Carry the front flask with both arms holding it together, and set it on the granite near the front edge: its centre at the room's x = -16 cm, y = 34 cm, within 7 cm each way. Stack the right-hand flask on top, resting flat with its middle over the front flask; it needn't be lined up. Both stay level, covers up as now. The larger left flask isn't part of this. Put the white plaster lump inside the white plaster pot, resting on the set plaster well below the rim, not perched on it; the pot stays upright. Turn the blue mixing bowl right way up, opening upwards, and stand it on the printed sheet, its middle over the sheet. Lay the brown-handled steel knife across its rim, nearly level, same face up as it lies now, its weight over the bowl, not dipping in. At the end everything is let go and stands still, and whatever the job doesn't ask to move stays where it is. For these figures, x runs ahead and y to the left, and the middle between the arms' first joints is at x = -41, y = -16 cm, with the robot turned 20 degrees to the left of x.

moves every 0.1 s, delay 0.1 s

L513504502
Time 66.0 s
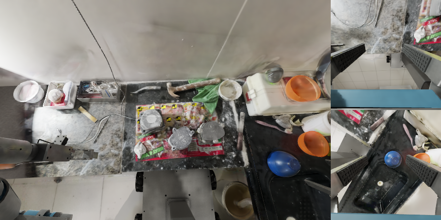C570 R626628239495597522580491560092e668602199 L424638251501600499600499500093e408607208

R502498502 L523507504500498501500
R502498502 L536511506501497501491
L544513507501498500491e516502504
L549515508500498500487e517499506
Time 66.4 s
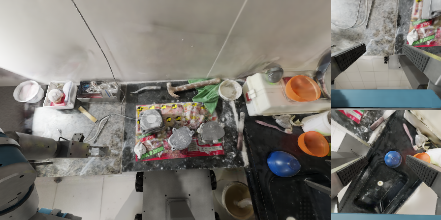C570 R626628239495597522580491559092e668602199 L437642254501600499600499504088e415608210

L550515509500498501493
L547517509501498501490
L544520509501497501493
L534525508500498500495
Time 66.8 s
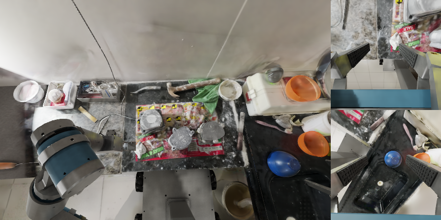C570 R626628239495597522580491559092e668602199 L459649259500600500600500508074e425609212

L526529506
L516527505500499501500
L509523504
L502513502e495501499
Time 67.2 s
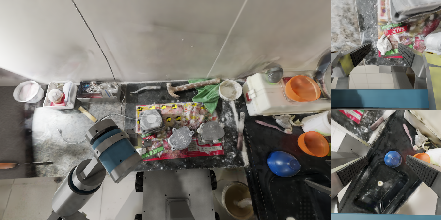C570 R626628239495597522580491559092e668602199 L471660261500600500600500510072e430611211

L498503500e494499501
L497500500
L497500500
L496500500
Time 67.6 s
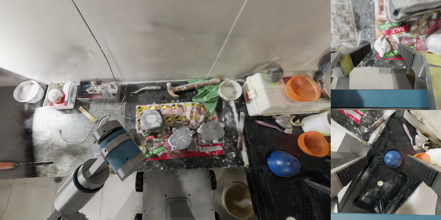C570 R626628239495597523580491559092e668603199 L471663262500600500599500510072e430611210

L496500500
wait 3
R482502497498503506500 L499500503500500500487
R464503495496505513500 L498501507500500500487
R446505492495506518490e487513496 L496502510500500500470
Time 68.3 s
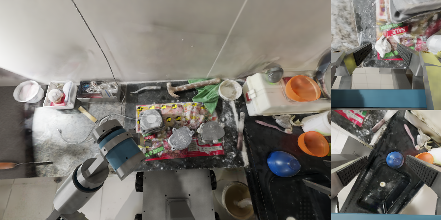C570 R622628239490597521582496556092e666604199 L471663262500600500599500511062e429610211

R435506491494508522490e487517490 L495502513500500500478
R431506490493509524486 L496506513500500500478
R428506489492510525492 L497510511500500500492
R426506488492509525488 L498514504500499500495
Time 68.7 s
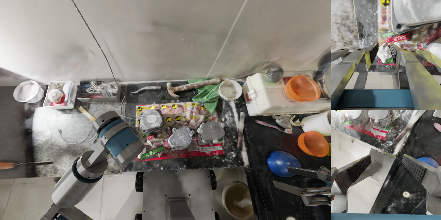C570 R594630235461591515585530543078e657613193 L469665268500600500599500510029e428609212

R427506489493509525492 L499517499
R428509491493509524488 L500511489500497500500
R428512491492510524493 L501503480500496500500
R429514493493509523491 L502500477
